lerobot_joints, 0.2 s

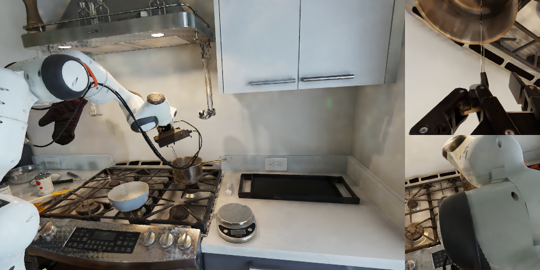R joints 24 26 -5 -100 54 162 -87, 753 265 266, 53 43 -73, -79 57 -24, 33. Camera -12 -566 587, 75 61 -25, 61 -79 -8
{"j1.pos": 24.0, "j2.pos": 26.0, "j3.pos": -4.9, "j4.pos": -100.1, "j5.pos": 54.3, "j6.pos": 161.8, "j7.pos": -86.6, "grip.pos": 37}

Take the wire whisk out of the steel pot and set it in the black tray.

{"j1.pos": 22.5, "j2.pos": 29.4, "j3.pos": -3.2, "j4.pos": -95.2, "j5.pos": 55.5, "j6.pos": 160.8, "j7.pos": -89.1, "grip.pos": 38}
